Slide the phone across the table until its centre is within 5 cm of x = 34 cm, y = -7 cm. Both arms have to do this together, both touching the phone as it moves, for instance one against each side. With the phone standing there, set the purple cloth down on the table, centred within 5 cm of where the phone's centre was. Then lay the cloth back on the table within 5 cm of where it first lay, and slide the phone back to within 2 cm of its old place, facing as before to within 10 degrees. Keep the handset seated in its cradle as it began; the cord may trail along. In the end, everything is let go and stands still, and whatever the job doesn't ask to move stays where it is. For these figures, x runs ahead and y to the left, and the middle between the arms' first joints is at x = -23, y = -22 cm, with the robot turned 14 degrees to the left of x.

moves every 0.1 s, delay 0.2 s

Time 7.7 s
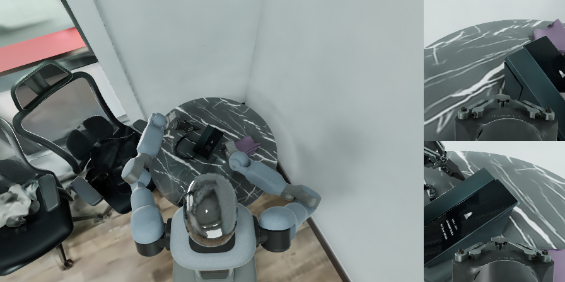C562 R515827420471574560583488555001e610761322 L480828446574565520528499404000e416759343

R522481506495473483507e514401545 L495498504
R525480511496474483500 L496498504
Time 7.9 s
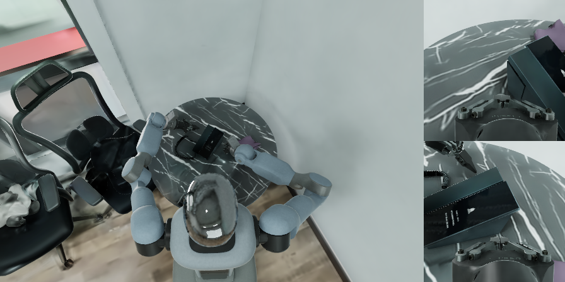C562 R517825419468579552572484568007e614747329 L480828446573565520528499404000e416758343

R526482512496475483517 L496497504
R525485512495475484514e486443523 L496497504
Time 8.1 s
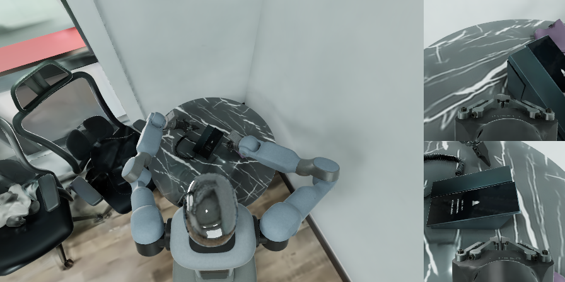C562 R521821420468584543554480582008e615730337 L480828446573565520528499404000e416758343

R524488512495474484521 L497498503
R527491514496475484515 L497499502
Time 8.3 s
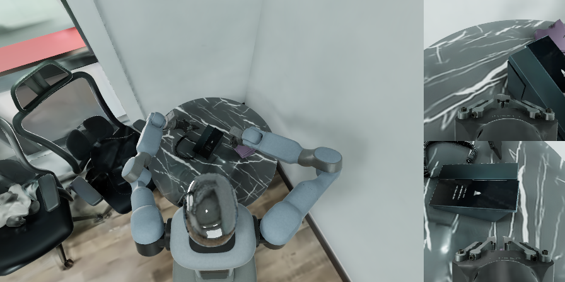C562 R526819420471591530529479593022e611715343 L480827447574565521528499404000e416758343

R527496513495475484517 L498500501
R527500512495475484510
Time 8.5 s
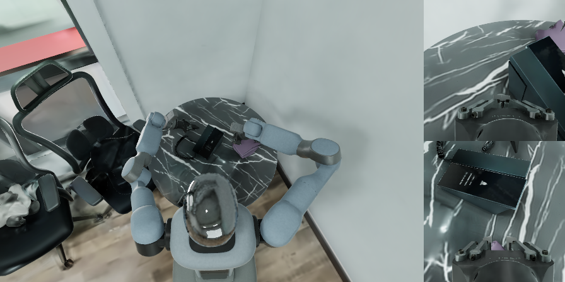C562 R531818422477595521507481598034e606708347 L479827447573565521529499404000e416758343

R525505511495474484506
R524509510495474484500
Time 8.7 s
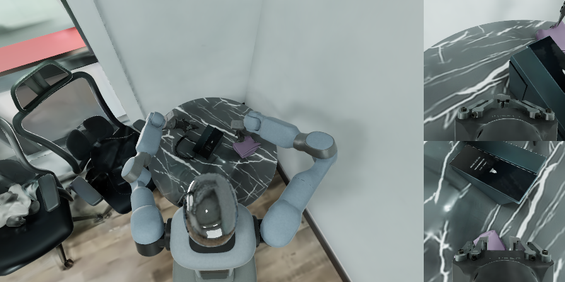C562 R534818422482597514491484598041e602704350 L479827447573565521529499404000e416758343

R519512508495477485500
R515513507496480487500
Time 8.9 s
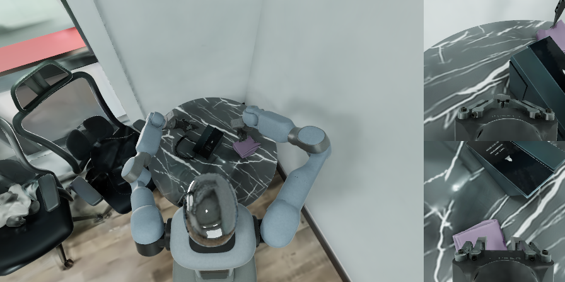C562 R539820423491599507469490595042e595702354 L479827447573564521529499404000e416758343

R509511505497486491500
R505510501497491494500
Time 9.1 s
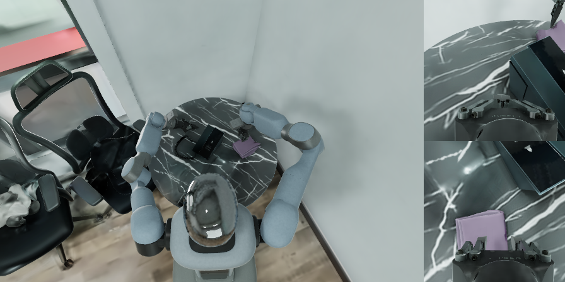C562 R541823425500600504454497589042e589702357 L479827447573564521529499404000e416758343

R503505501499495497500
R501502501
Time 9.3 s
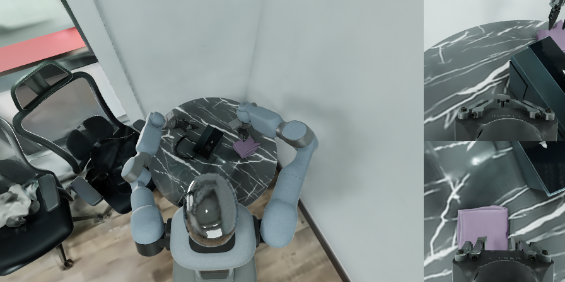C562 R542825425504600502447501585042e585702359 L479827447573564522529499404000e415758343

hold
hold
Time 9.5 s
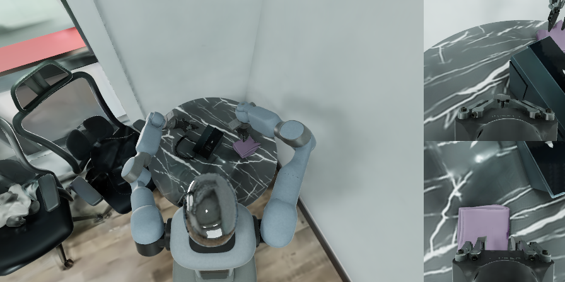C562 R542825425505600502447501585042e584702359 L479827447573564522529499404000e415758343

hold
R500508503500498499500
R499516506500496500500
R499522504
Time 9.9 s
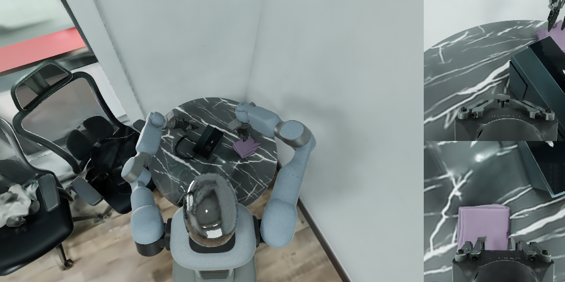C562 R543826425505600502446501584042e583704360 L479827447573565522529499404000e415758343

R502522502
R501517500
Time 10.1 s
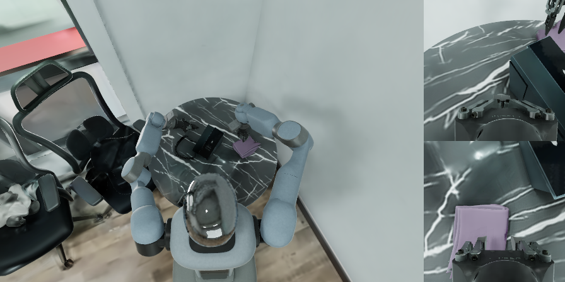C562 R542830426505600502444501583042e582706361 L479827447573565522529499404000e415758343

R500512500
R500508500
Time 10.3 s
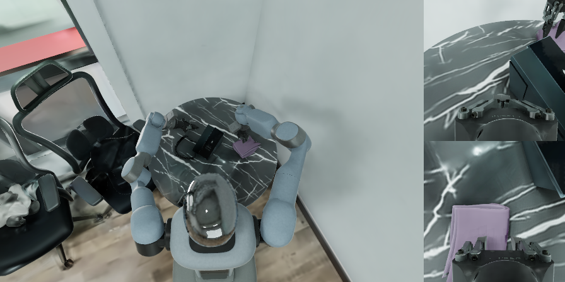C562 R543834426505600502444501583042e581709361 L479827447573565522529499404000e415758343

R500506500
R500504500500500499460
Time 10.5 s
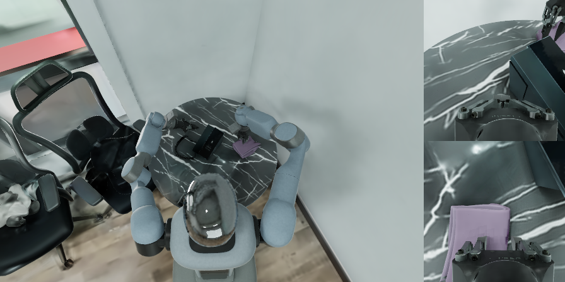C562 R542836426505600502444501583042e581709361 L479827447573565522529499404000e415758343

R500503500500500499460
R499501500500500500468
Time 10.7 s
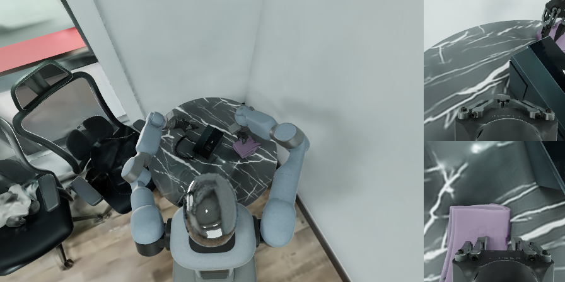C562 R543836426505600502444501583034e580710361 L479827447573565522529499404000e415758343

R500500500500500500468
R500500500500500500468
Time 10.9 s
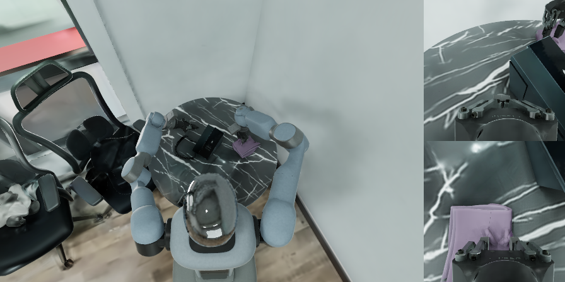C562 R543837426505600502444501583034e580710361 L479827447573565522529499404000e415758343

hold
hold
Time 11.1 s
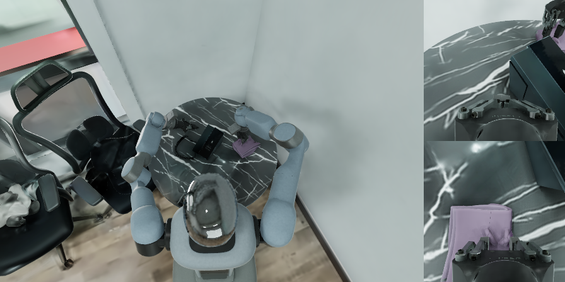C562 R543837426505600502444501583034e580710361 L479827447573565522529499404000e415758343

R500485497
R500470495
R498453481
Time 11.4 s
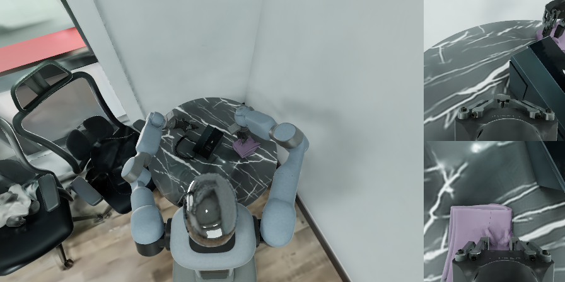C562 R543833425506600502444502583034e582707361 L479827447573565522529499404000e415758343

R496446464
R493462444500500501490e541473475
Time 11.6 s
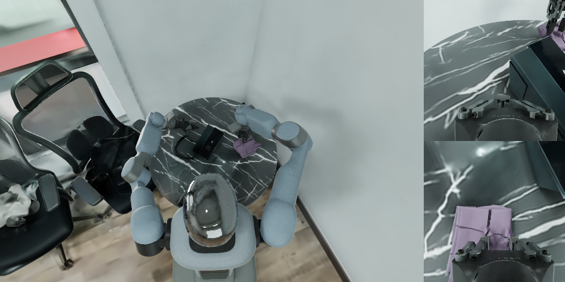C562 R544826423506600502445501583034e585702359 L479827447573565522529499404000e415758343

R493482432e541489474
R492497421
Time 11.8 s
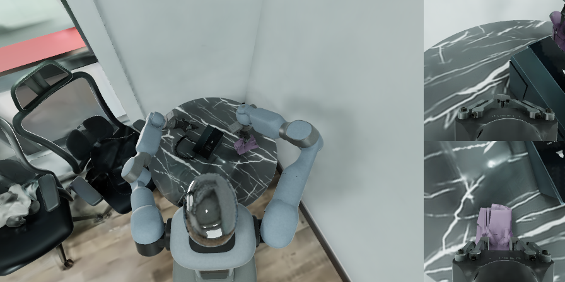C562 R543817410506600503446501584034e595696352 L479827447573565522529499404000e415758343

R491498423499499501490
R493498422
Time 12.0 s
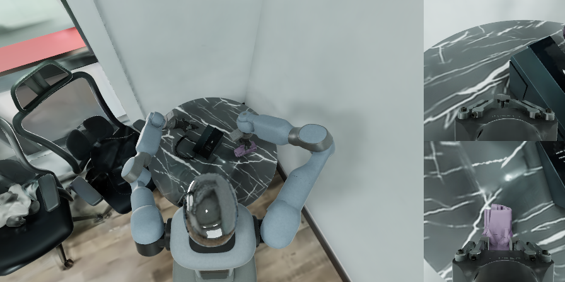C562 R542816394505600503446501584034e602694348 L479827447573565522529499404000e415758343

R495499422e528506478
R485500434e515510489
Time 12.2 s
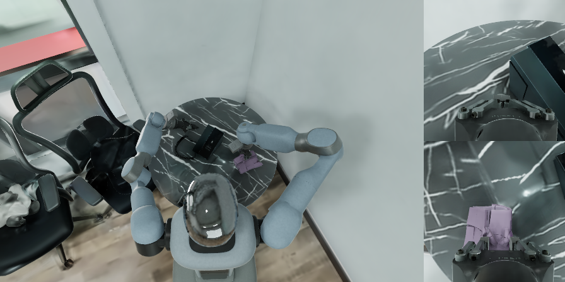C562 R542816379506600503447501585034e608694343 L479827447573565522529499404000e415758343

R474501444499500501490
R462508470
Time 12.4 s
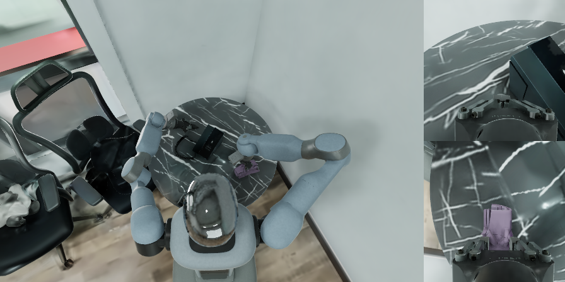C562 R540816369506600503447501584034e610695342 L479827447573565522529499404000e415758343

R454516489
R463525516
